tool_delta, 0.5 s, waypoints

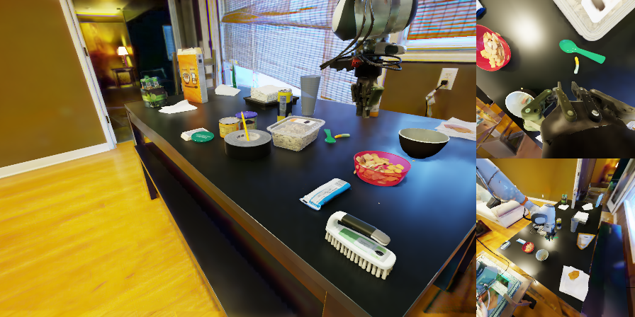R 396 226 741, 2 100 -7, -8 8 99, 31. Camera 322, -3 44 90, 100 6 0

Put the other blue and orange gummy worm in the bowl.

R520531510494501506501
